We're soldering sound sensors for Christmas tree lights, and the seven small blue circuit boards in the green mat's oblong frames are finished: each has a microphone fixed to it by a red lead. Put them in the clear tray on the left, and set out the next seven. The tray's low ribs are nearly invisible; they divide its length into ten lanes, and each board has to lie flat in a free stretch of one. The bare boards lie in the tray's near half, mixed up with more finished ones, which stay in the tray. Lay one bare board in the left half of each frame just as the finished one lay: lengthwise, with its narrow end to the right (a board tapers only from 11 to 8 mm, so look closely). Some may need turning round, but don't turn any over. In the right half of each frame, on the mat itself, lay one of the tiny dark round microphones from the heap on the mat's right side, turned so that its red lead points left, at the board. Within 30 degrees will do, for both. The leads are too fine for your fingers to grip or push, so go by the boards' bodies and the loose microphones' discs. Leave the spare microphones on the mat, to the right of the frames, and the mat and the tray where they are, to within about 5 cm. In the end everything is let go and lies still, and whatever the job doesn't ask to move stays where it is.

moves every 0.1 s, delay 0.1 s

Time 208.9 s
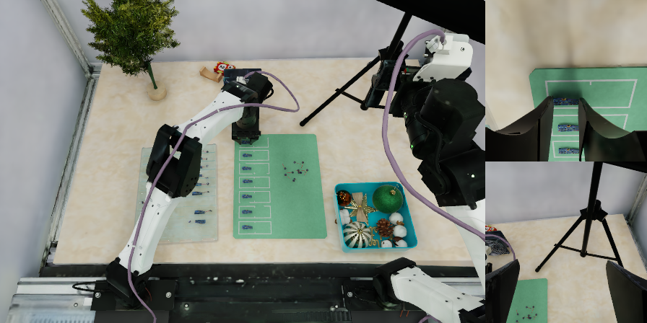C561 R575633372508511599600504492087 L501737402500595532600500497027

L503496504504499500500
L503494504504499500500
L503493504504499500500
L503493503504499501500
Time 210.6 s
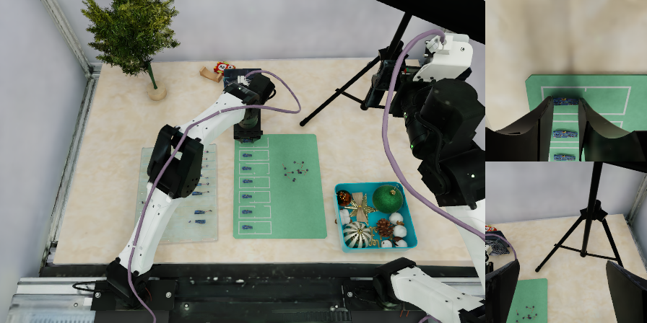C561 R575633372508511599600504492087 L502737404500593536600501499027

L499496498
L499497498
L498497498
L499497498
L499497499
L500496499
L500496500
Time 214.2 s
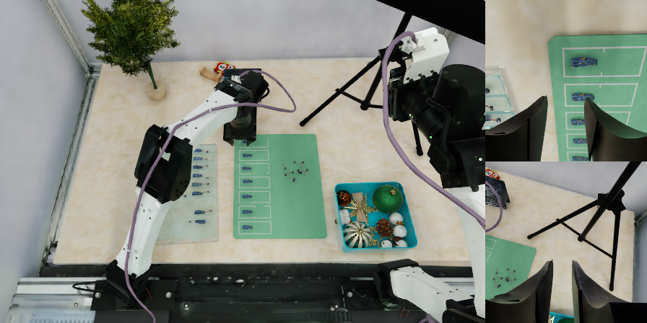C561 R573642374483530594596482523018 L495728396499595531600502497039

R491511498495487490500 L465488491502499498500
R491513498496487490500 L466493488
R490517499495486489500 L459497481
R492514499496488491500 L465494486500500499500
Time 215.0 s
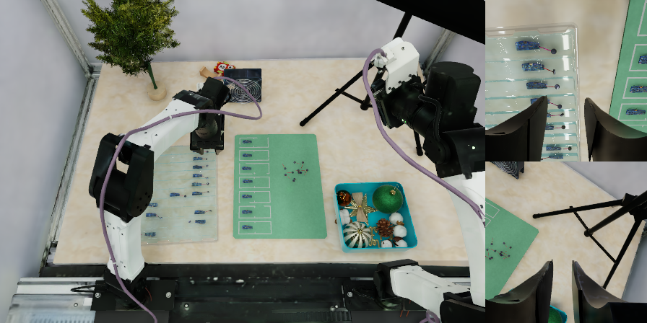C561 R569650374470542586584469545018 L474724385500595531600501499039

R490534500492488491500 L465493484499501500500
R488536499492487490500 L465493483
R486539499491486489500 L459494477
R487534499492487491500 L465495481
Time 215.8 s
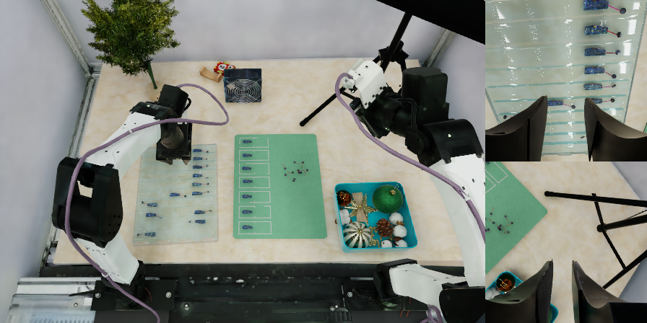C561 R564666375463557573568462563018 L454719376500595531600500499039

R485537500493487491500 L465496476496501500500
R485537501494487491500 L465498472495502500500
R483544501493486490500 L460499466494502500500
R485538501494488492500 L465500470494501500500
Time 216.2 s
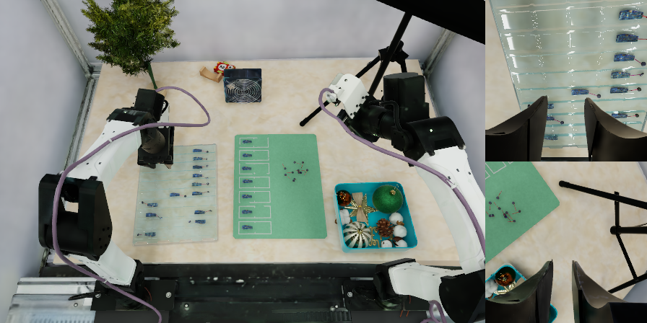C561 R560676375461565565557462573018 L443717371500595531600500500039

R486536502495488492500 L467498470494502500500
R487533503496487492500 L467499469493503500500
R486537502496486490500 L461500465492502500500
R488533501496488492500 L468501468493502499500
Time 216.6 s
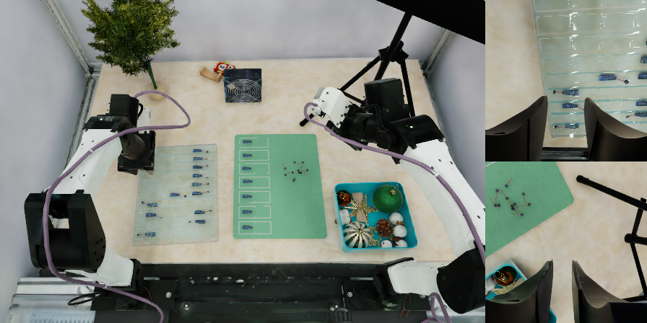C561 R557687376460572557546463580018 L432715366499595531600501501039

R487537500494486490500 L473501470493503499500
R487539501494485488500 L477502471492504498500
R488536501494486489500 L482503474492503498500
R487540500493484487500 L489505478493502498500
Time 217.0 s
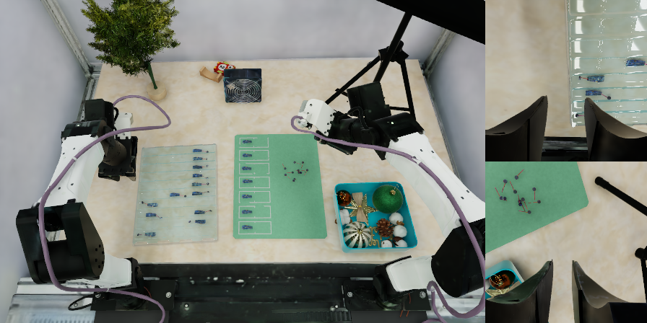C561 R553697376460579547533464587018 L422713361498596529600501501039

R489541499492482486500 L498505483494503498500
R488543499491480484500 L502505486495502498500
R488542499490479483500 L501505486495501498500
R490534499490478483500 L501505487495500498500
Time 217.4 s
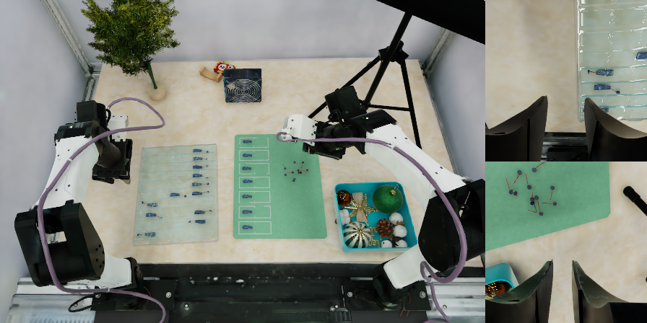C561 R549710377464587533514470594018 L420713359499596528600502499039

R491525500491478483500 L501505487495500498500
R493520499490477483500 L501505488496500498500
R496519495489477482500 L501503492497500498500
R499517492487477481500 L500501496
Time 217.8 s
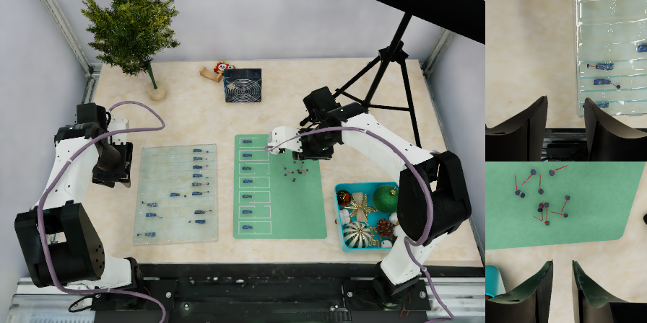C561 R545719379473594520491477597018 L420714356500597525600500499039

R501515490487477480500
R504510489486477480500
R506507487486477480500 L500500502
R508507486488483484500 L500500502
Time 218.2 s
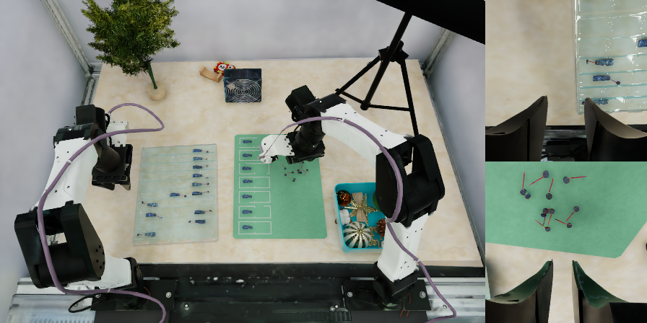C561 R543724380485599507469488594018 L420714355501597523600499498039

R509509485490488489500 L500500502
R509510485492493493500 L500500502
R507510487494496495500 L500499502
R506512488494497496500 L500499502
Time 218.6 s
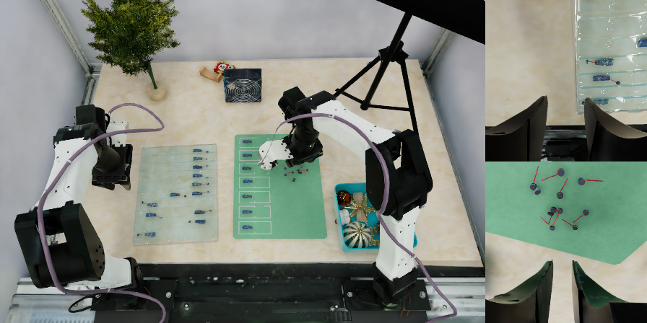C561 R543726379493600502459495591018 L420714355501597523600499498039

R506515488494497496500 L500500502
R506518487494497496500 L500500502
R506517487494498496500 L500500502
R506513487494498496500
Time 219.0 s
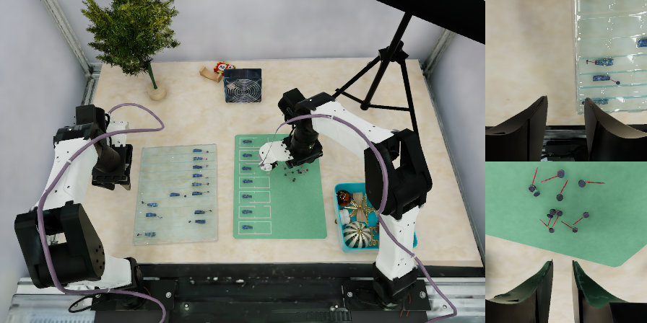C561 R544727379493600502459495591018 L420714355501597523600499498039

R505510488494498496500
R505509487494498496500
R506508487494498496500
R505508487494498497500
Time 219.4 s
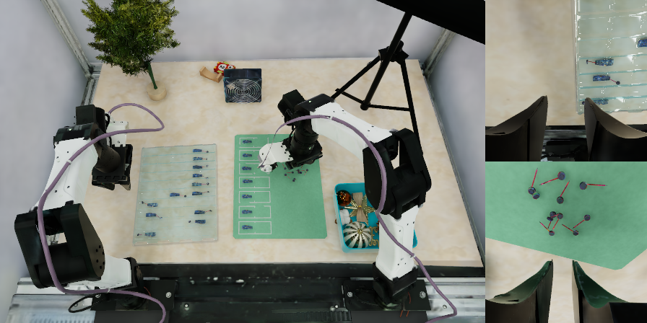C561 R544728380494600502459496591018 L420714355501597523600499498039

R505507487494498497500
R504505489495498497500
R503503492496499498500
R502501495
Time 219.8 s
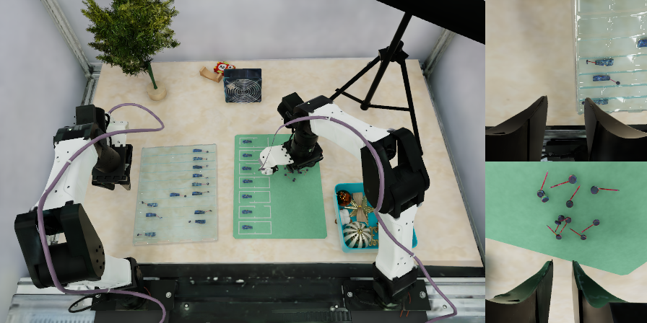C561 R544730378495600498457499591018 L420714355501597524600499498039

R501500498
hold
hold
hold
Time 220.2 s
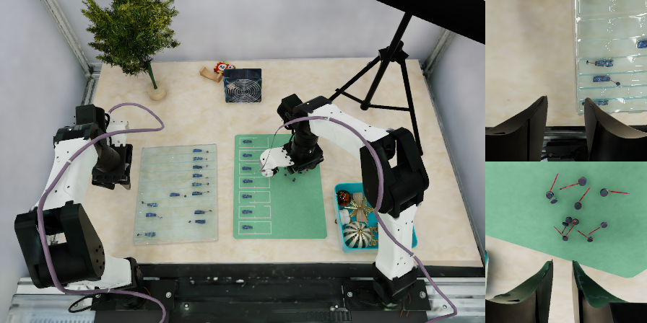C561 R545730376497600496457502590018 L420714356501597524600499498039

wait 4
R499499501
R499499501
R499490502501500501500
R498482503
R486477501502506501500
R474474501502512501500
R475480499502512501500
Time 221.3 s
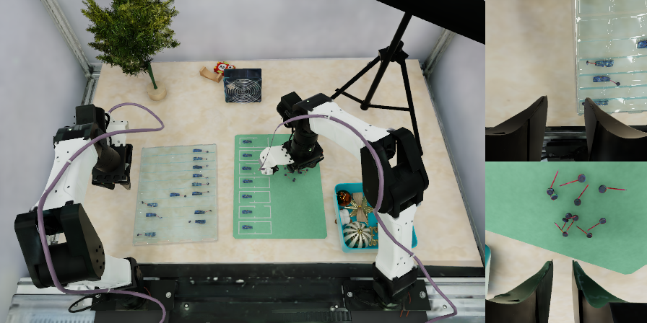C561 R543727377496600497458501591018 L420714356501597524600499498039

R475490495500514500500
R481498493499516499500
R481499495499517499500
R484497498501514500500
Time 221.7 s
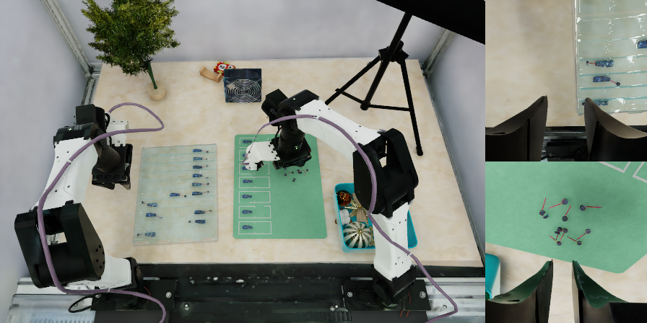C561 R536725376496600497467501594018 L420714356501597524600499498039

R491500500501510501500
R497503502502507501500
R499505503502505501500
R500508502501504500500
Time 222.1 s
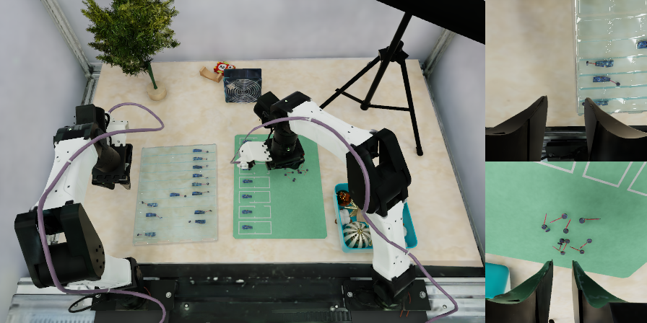C561 R533726375496600497473502596018 L420714356501597524600499498039

R500511502501504500500
R501513501501504500500
R501514501501503500500
R501511501501503500500
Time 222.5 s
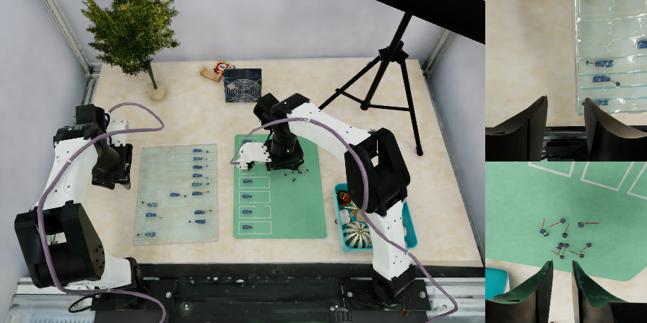C561 R532728374496600497474502597018 L420714356501597524600499498039

R500507503501503500500
R500504503501503500500
R500503502501503500500
R500502502501503500500
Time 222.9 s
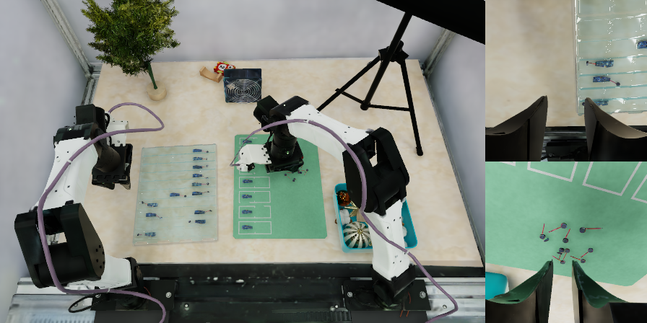C561 R532730374497600497474502597018 L420714356501597524600499498039

R500501502502503500500
R501501502
R501501501
hold
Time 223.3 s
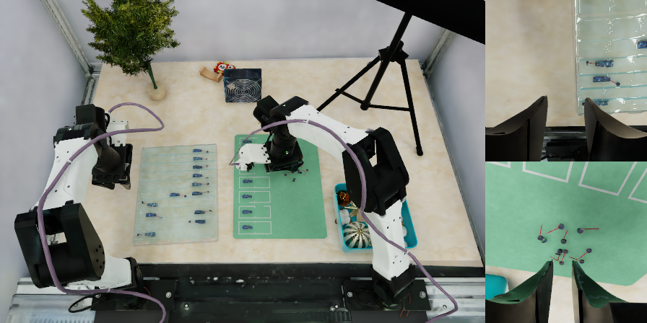C561 R532730375496600498476501597018 L420714356501597524600499498039

hold
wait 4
R500503501500501501500
R500508502
R500511502
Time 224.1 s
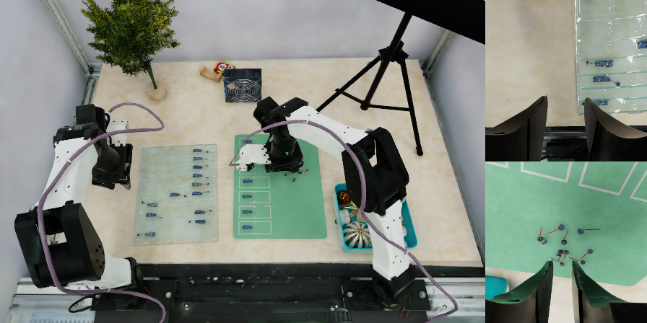C561 R533731375497600498477501597018 L420714356501597524600499498039

R499512502
R499511502
R499512501
R499513501
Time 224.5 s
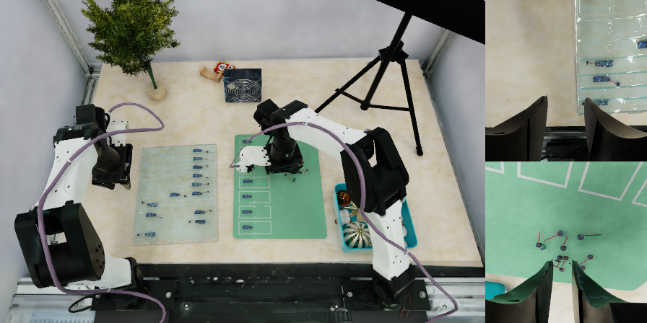C561 R532733375496600499477500597018 L420714356501597524600499498039

R499512501
R500512501
R500511501
R500509500
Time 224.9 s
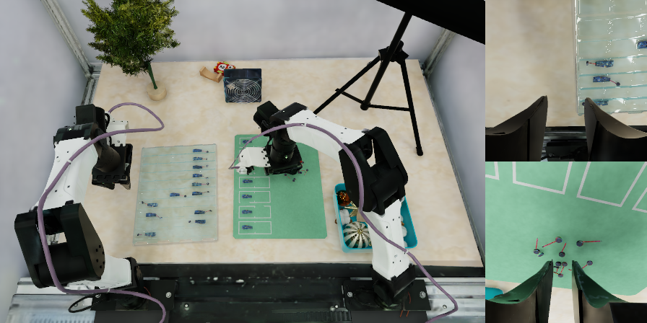C561 R532735375496600499477500597018 L420714356501597524600499498039

R500508500
R500507500
R501506499
R501506499
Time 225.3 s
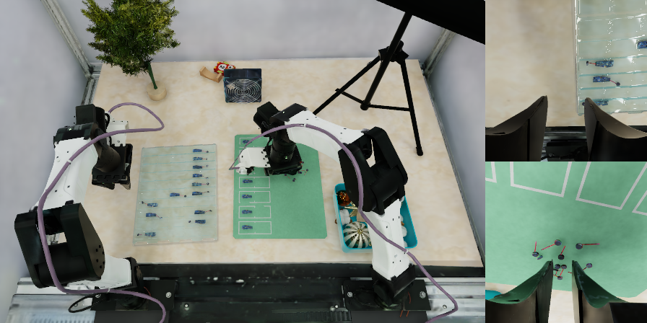C561 R532736375496600500477499597018 L420714356501597524600499498039

R501506499
R500505499
R500503500
R499501500
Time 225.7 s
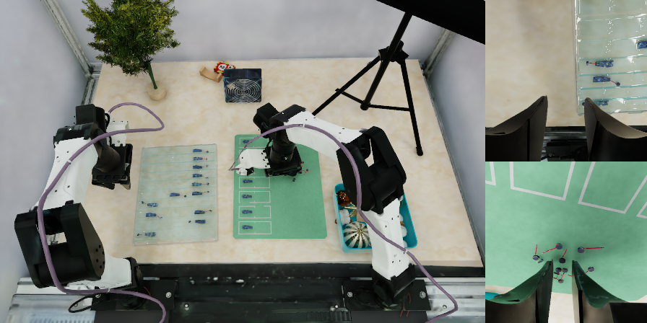C561 R532737375496600499477500597018 L420714356501597524600499498039

hold
R499501500
R499502500499501501500
R499503500
R499504500
R499504500
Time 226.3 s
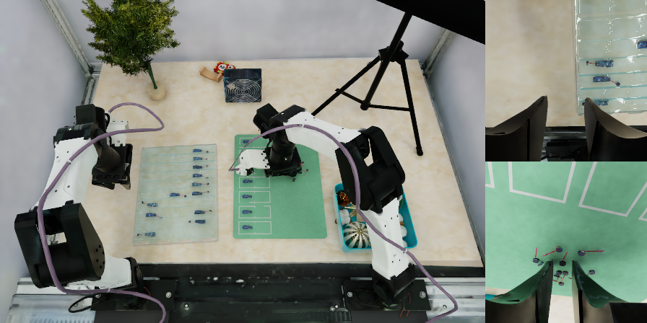C561 R532738375496600498477501597018 L420714356501597524600499498039

R499504500
R499504500
R499505500
R499505500
R499505500
R499505500
R499505500
R499505500
R499504500
R499504500
R499504500
R499504500
R499504500
R499504500
R499504500
R499504500
R499503500
R499501500
R499501500500500500482
R499501500500500500482
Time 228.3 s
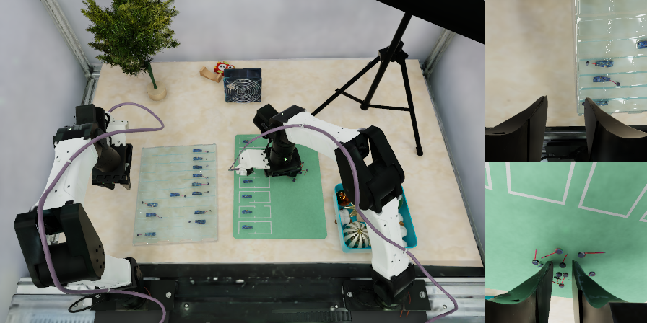C561 R532738375496600498478501598015 L420714356501597524600499498039

R500501498499500500489
R502501494
R501501494
R501501494
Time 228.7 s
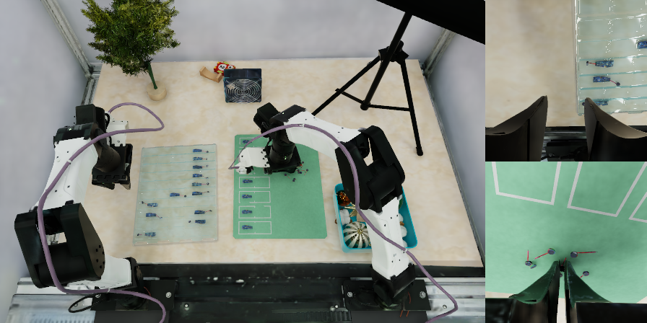C561 R532738377495600500479499598005 L420714356501597524600499498039

R501495495
R500488498499500500496
R500481498
R500475498
R494466489
R486459485503499502496
R478460475504499502496
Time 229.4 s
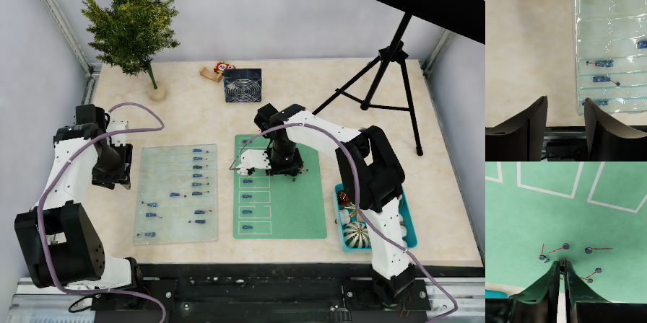C561 R533737373498600494479505598005 L420714356501597524600499498039

R473461468506499503496
R473466464506500504496
R483474472505501503496
R484480474505502503496
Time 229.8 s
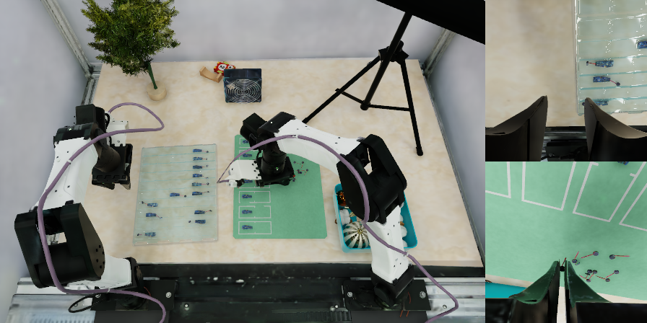C561 R526731362498600495475505597005 L420714356501597524600499498039

R482482474505502503496
R478482467505501503496
R479480475506501504496
R478481476507501505496
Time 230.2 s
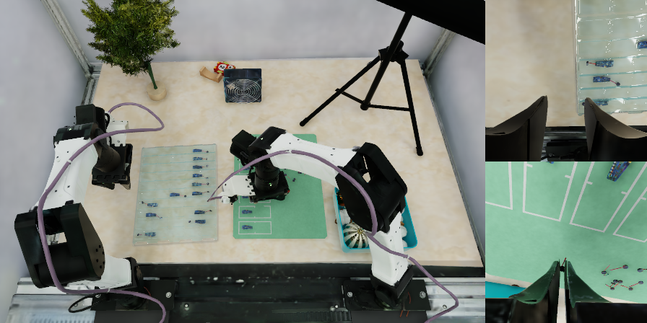C561 R522731351501600492475507597005 L420714356501597524600499498039

R479483476507502505496
R476486471507502505496
R478485477507501505496
R478486480507502505496
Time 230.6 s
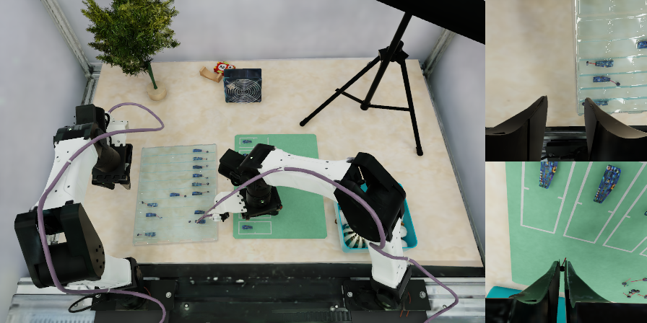C561 R517732340502600492474508596005 L420714356501597524600499498039

R481486485507503506496
R484485490507503506496
R487492496507501506496
R489495503507501506496
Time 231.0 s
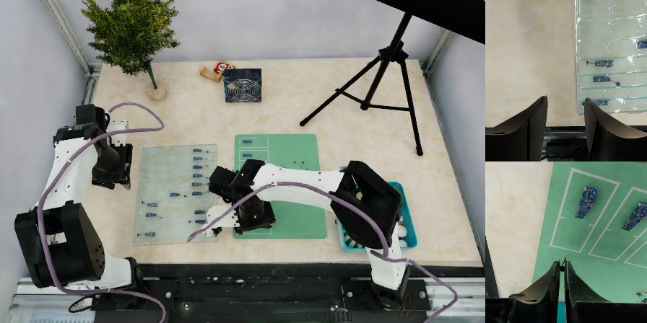C561 R514733332502600493475508596005 L420714356501597524600499498039

R491498508507501506496
R491498509507501506496
R491498509506500506496
R491496509506500505496
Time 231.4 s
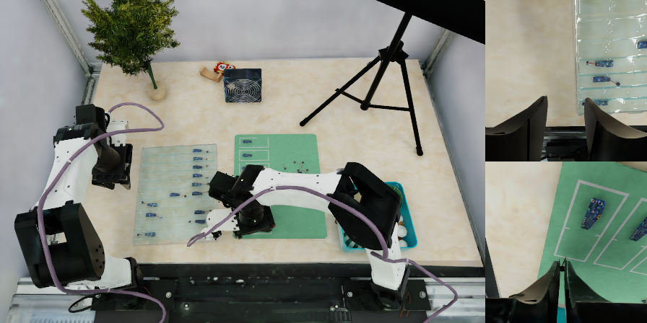C561 R514735331501600493476507597005 L420714356501597524600499498039

R491496510506500505496
R491498510506500505496
R492498509506500504496
R493498508505500504496
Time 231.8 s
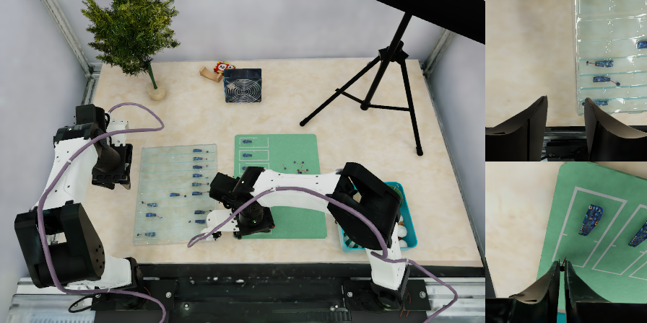C561 R513737332500600494476506597005 L420714356501597524600499498039

R493497509505500504496
R494497508505500503496
R494497508505500503496
R493496508505500503496
